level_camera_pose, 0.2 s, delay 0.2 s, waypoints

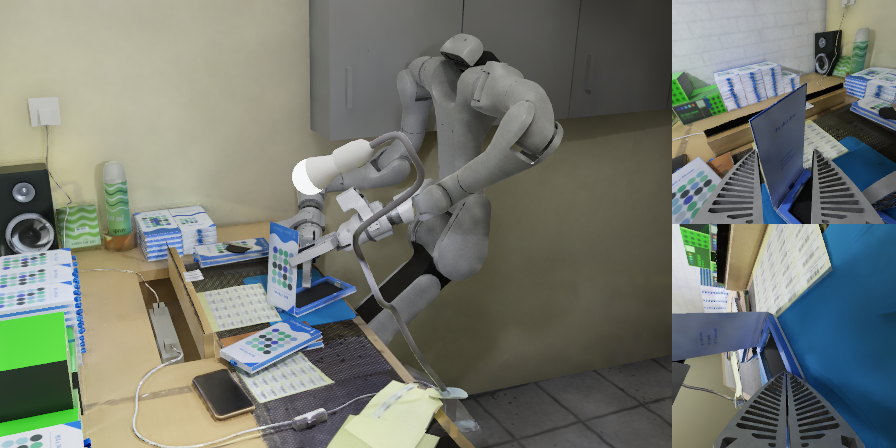R -77 798 1732, -1 49 -87, 1 87 49, 0. L -91 672 1617, -89 45 4, 11 13 99, 69. Camera 820, 0 34 94, 100 0 0
R481699683499549413501587549000 L477668654411545504511513599069

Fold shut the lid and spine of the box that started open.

R481699683498550413501587550000 L479669656411545503512517598068
